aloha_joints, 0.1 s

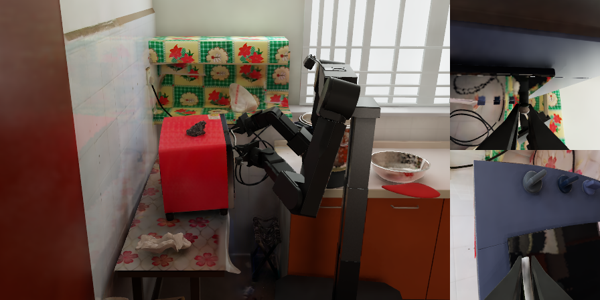R joints -7 1 -10 -125 -82 -69 -3, 422 -319 303, 83 -34 -44, -46 3 -89, 11. L joints 15 -14 -62 103 113 4 27, 371 -95 294, 81 -59 4, 1 8 100, 10. Camera 172 1714 949, 13 -93 -34, -99 -14 0
[0.269, -0.241, -1.076, 1.791, 1.968, 0.063, 0.476, 0.10, -0.117, 0.020, -0.183, -2.182, -1.429, -1.202, -0.055, 0.11]

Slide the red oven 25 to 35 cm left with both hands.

[0.235, -0.256, -1.096, 1.857, 1.968, 0.044, 0.469, 0.00, -0.136, 0.008, -0.140, -2.201, -1.444, -1.182, -0.043, 0.00]
